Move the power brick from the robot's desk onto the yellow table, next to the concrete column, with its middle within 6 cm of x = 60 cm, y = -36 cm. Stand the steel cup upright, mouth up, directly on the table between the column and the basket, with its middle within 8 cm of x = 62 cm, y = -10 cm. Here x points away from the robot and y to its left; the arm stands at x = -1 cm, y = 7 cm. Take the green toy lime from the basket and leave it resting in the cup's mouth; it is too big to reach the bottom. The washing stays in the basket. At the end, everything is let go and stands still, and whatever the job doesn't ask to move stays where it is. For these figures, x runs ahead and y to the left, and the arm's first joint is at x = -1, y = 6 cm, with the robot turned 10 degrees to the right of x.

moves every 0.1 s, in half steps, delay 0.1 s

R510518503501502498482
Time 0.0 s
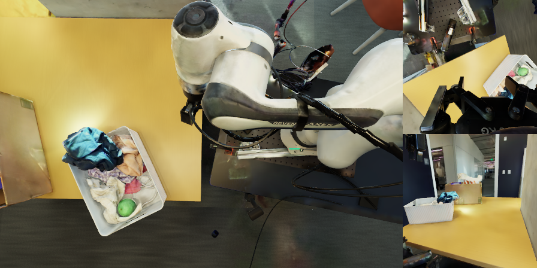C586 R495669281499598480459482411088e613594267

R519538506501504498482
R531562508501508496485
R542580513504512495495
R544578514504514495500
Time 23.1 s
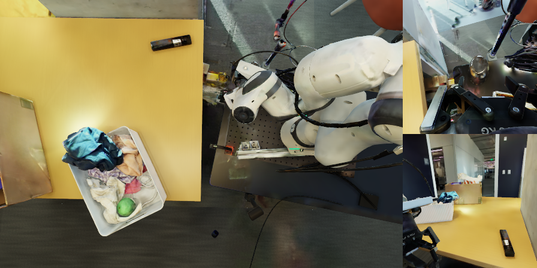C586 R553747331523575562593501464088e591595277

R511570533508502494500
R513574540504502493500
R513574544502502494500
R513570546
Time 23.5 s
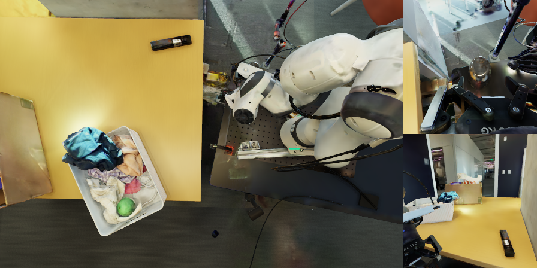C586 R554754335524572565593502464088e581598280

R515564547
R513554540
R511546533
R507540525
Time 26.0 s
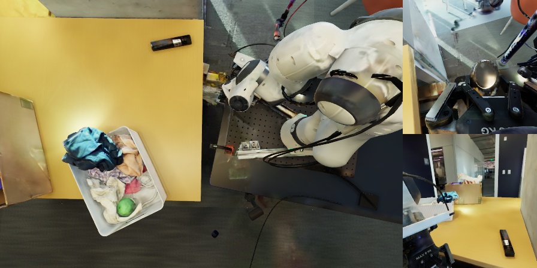C586 R552755344526574562592500462065e576600285

R428410442463502524490
R450448451469500518490
R449476455467500517490
R440492456460502519490
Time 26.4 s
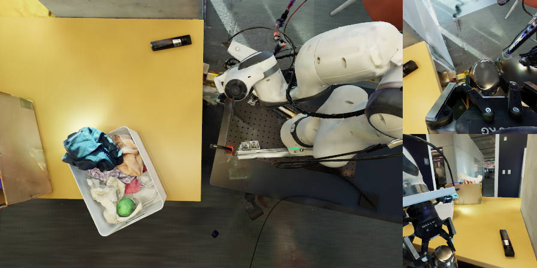C586 R540742339518584550591505459065e593595278

R453496464469502513490
R438492470468500515490
R426494468465500518490
R440496471471500514490
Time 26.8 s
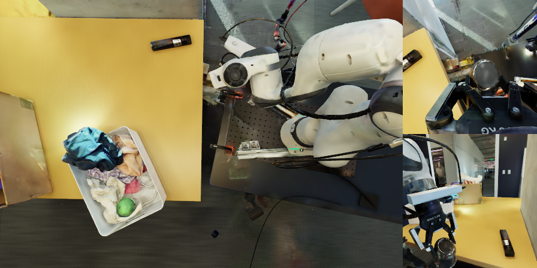C586 R532742335511593535590506456065e594595279

R431498472468500515490
R424502470463500518490
R438502472471500514490
R429502473470498516490
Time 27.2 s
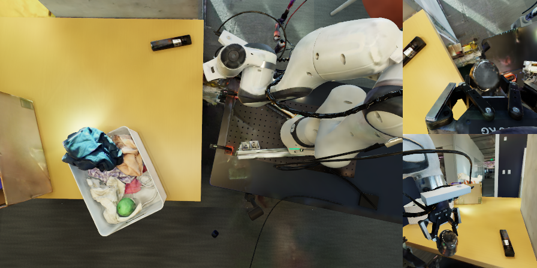C586 R522741332502598519588507453065e591595279

R422504469465500518490
R436502471471498514490
R427504471467498517490
R419508464463498518490
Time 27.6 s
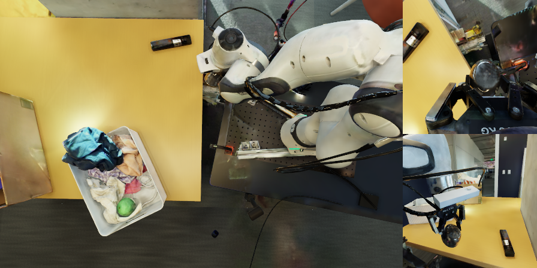C586 R512741331493600505586509449065e585596280

R430506461468496515490
R420510460465496516490
R411512457461496517490
R425510460465496516490
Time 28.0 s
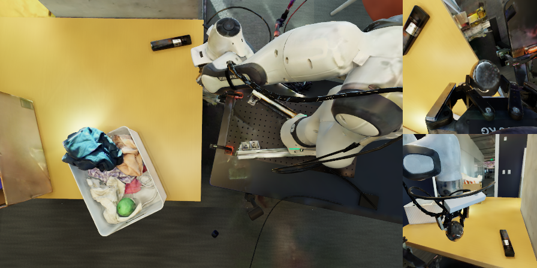C586 R503742329484598491584509446065e578599281

R415512463463498518490
R408516460460498521490
R414512460462498520490
R407516462462498522490
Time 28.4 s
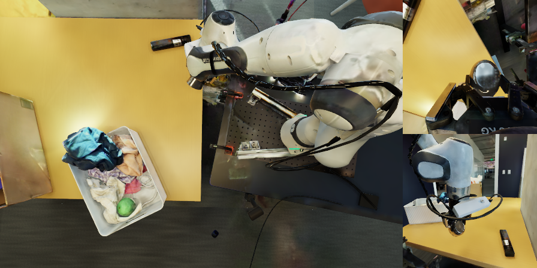C586 R494744327477595479582507443065e571602284

R399520462461498523490
R401518461463498524490
R396524463463498524490
R392526462462498526490
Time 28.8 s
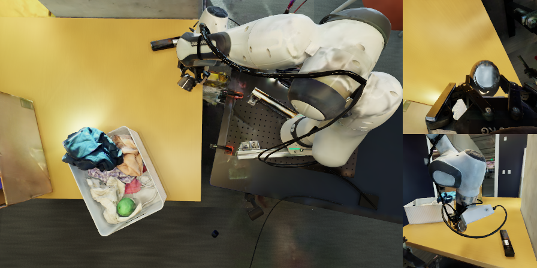C586 R482749325468588464580504440065e562609290

R391526461462498526490
R387528465462498528490
R383528465462498528490
R385526466462500528490
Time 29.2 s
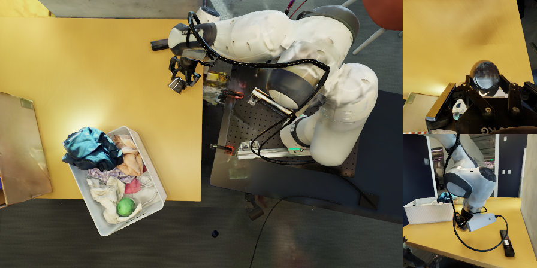C586 R470754323460578452579502438065e554617297

R385528466462500528490
R387530467464500528490
R405520468469498526490
R423526472476498522490
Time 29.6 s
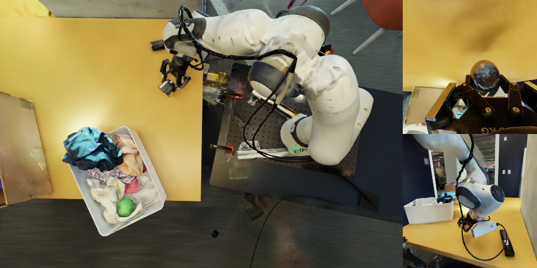C586 R458761321453567442577499436065e548629304

R439528473481498519490
R450522472486498517490
R460518473489496515490
R468510475489496515490
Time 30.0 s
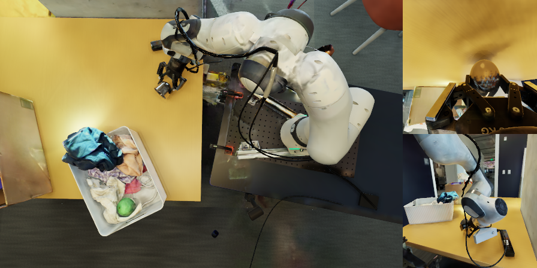C586 R453769321451562439577498436065e544638309

R472502476491496514490
R476500478492498512490
R479506479494498511490
R481510479494498511490
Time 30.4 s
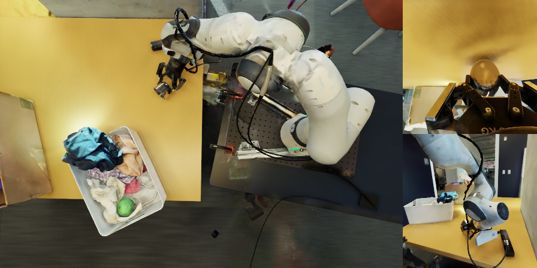C586 R452771322450560437577497436065e543641310

R485516481496498511490
R486520483496498511490
R486520483497498510490
R486520483498498508490
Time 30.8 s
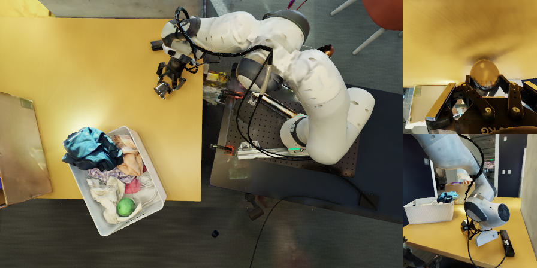C586 R452771322450558436577497437065e543642311

R485520483500498508490
R485520481500498508490
R487520481500498508490
R487520481500498508490
R487520481500498508490
R487520481500498508490
R487520481500498508490
R487520481500498506490
R487520481500498506490
R487520481500498506490
R487520481500498506490
R486520483506498502490
R488520486511498497490
R492520487523498488490
R495520490531498480490
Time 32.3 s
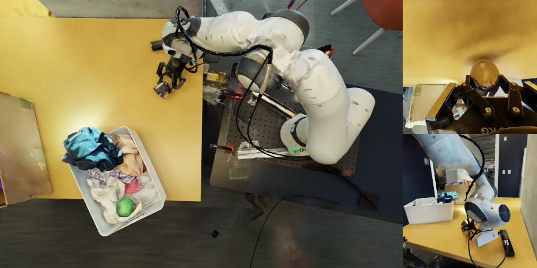C586 R452771322449559437577498437065e543642311

R501518490541498471490
R511518487544498468490
R517518485545496464490
R522516484545496464490
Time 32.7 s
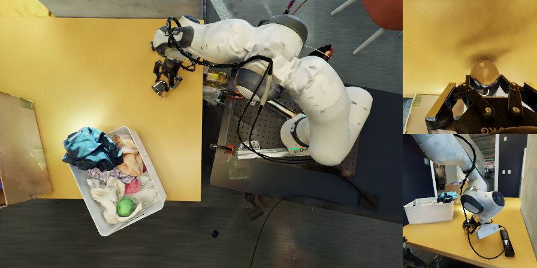C586 R450771324457574448577500436065e541638304

R524516483545498464490
R526516485542498465490
R526516483542498465490
R526514483541498465490
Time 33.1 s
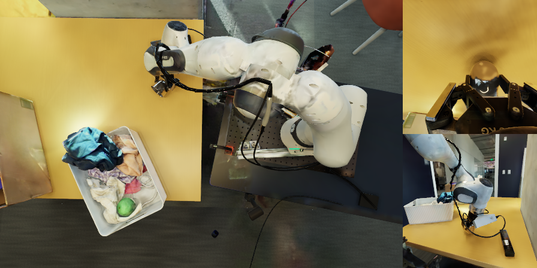C586 R450770325471589466577500437065e538634292

R526514483541498465490
R526514483541498465490
R524514483538498466490
R522514482538500466490
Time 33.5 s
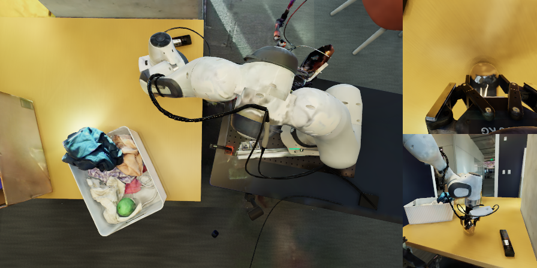C586 R451770326487598486578501437065e535634280

R521514481538500466490
R517514480538500466490
R514512481537500463490
R512512481535500463490
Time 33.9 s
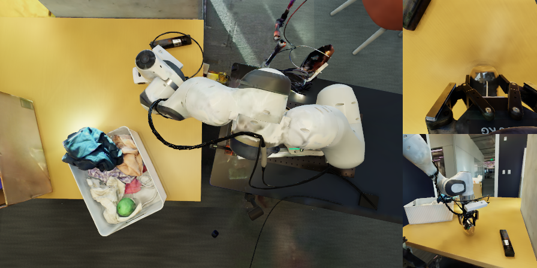C586 R453769327502600507578503437065e532637268

R512512481535500463490
R512512483534500465490
R512514483529500469490
R510514482524502472490
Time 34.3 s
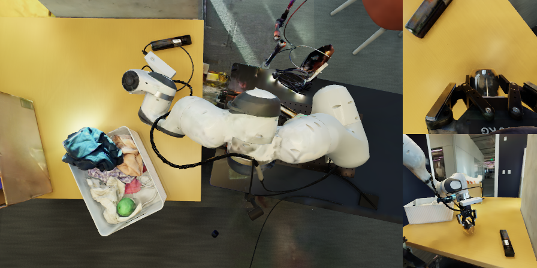C586 R453768327517595526578503438065e530643259

R510510480507502483490
R510506480494502494490
R510494480479502508490
R509484478467502517490
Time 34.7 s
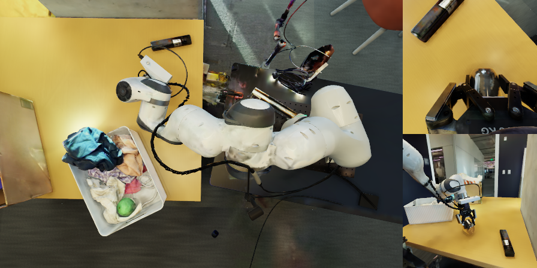C586 R453768328523592533578503438065e529647256

R507480471456500526490
R509474459448498532490
R509476451443498534490
R509478444442496536490
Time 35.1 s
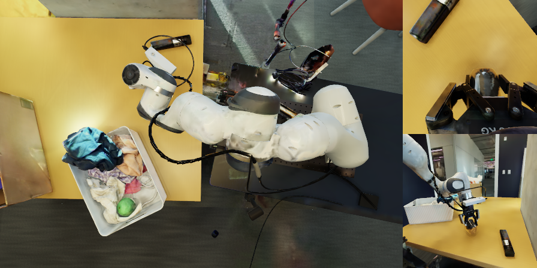C586 R453768331512597520577503437065e530642263

R506480441444496537490
R504482440446496538490
R504482440446494538490
R502482442448494538490
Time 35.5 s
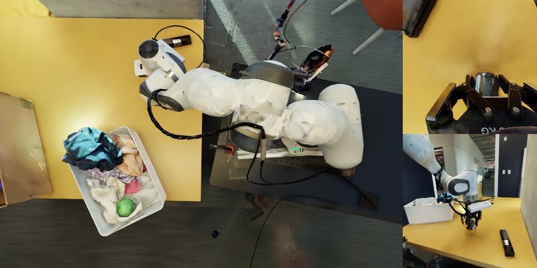C586 R454768331496600497576501436065e534635276

R500480446448494538490
R498478447450494539490
R495478448450494539490
R495476444450494539490
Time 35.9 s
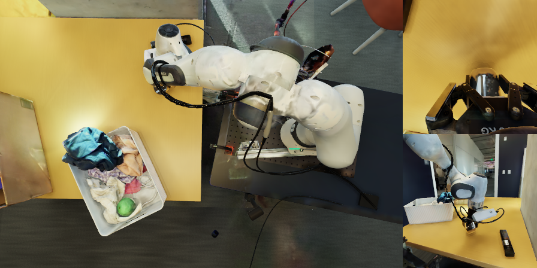C586 R454770330479595476576500435065e538632289

R492472445449494541490
R490472446449494541490
R486478450451494541490
R483486453451494541490
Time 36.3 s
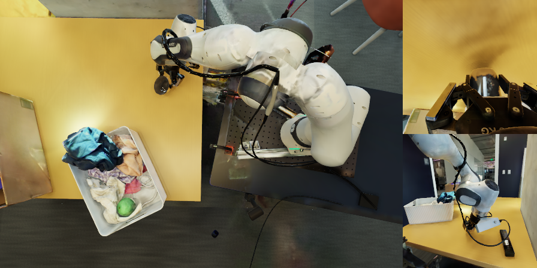C586 R455769328464583457576499435065e542633300

R478498455459494537490
R473506460467496532490
R468508463475496528490
R464504461480496525490
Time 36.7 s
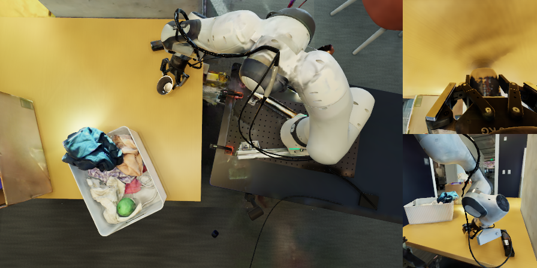C586 R457772327455569444577498436065e545638309

R463498463483496522490
R467498466484496518490
R470500468486496517490
R471504466486496517490
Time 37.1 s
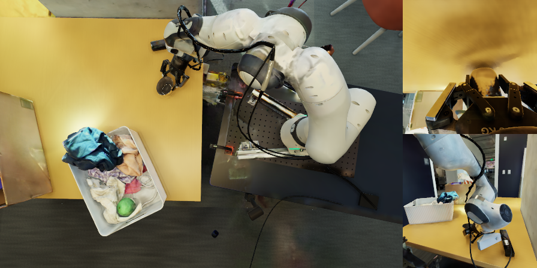C586 R456774327452564440577498436065e545642313

R473502466489496515490
R475498467489496513490
R477496468492496512490
R477496468494498511490
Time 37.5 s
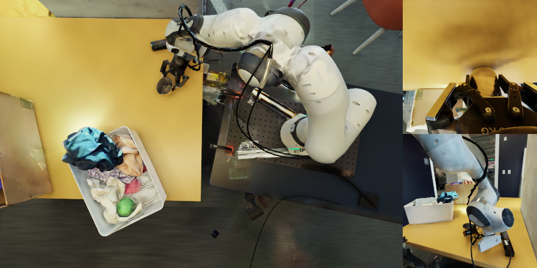C586 R456775326450560437577498436065e545645315

R477496468494498511490
R477496468494498511490
R481496473495498509490
R489496482496498505490
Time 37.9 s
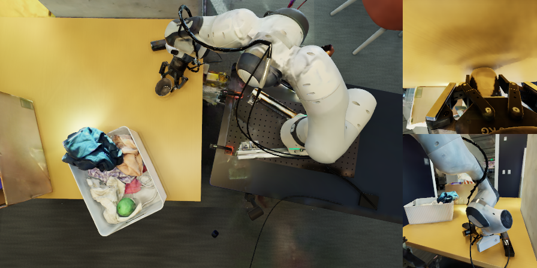C586 R454775325449558437577499436065e544645315

R494496492
R499496497
R499496497
R501496498
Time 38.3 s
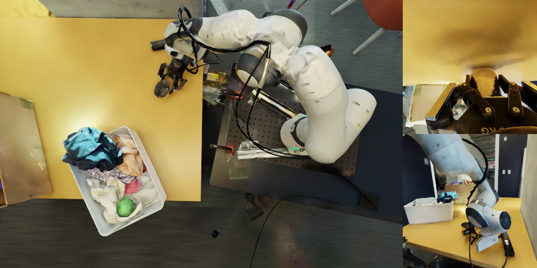C586 R453775323448556436578500437064e544646315

hold
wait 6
R500496500500500500524
R500496500500500500524
R500496500500500500524
